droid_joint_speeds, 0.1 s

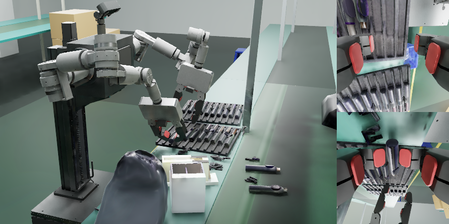R joints 13 77 -16 -106 -85 -41 1, 351 12 61, 5 55 -84, -100 0 -6, 5. L joints -152 -80 143 -95 -77 125 15, 324 285 79, -25 0 -97, -97 7 25, 106. Camera 935 -1681 852, -32 88 -34, 94 34 0

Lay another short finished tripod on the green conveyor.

[0.06, -0.02, 0.03, 0.00, 0.10, -0.03, -0.05, 1.00, 0.01, 0.06, 0.00, -0.01, 0.00, 0.00, 0.03, 0.00]
